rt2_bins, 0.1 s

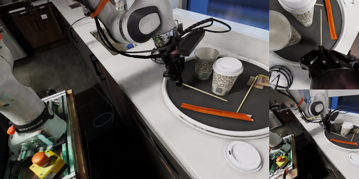R 558 -113 60, 16 -25 -96, -86 -51 -1, 4. Camera 278 -488 473, 18 71 -68, 91 -38 -16

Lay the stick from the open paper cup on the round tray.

0 128 128 126 128 128 128 255
